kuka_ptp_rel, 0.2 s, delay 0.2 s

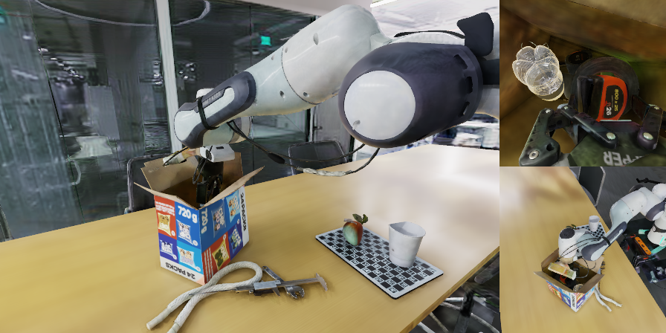R joints 29 51 -16 -64 14 118 140, 745 272 153, 8 6 -99, 80 -60 3, 88. Camera 55 429 489, 88 -37 -29, -40 -92 -2

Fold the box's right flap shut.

PTP_REL {A1 0.08, A2 -0.07, A3 -0.05, A4 -0.06, A5 0.01, A6 -0.03, A7 0.03}
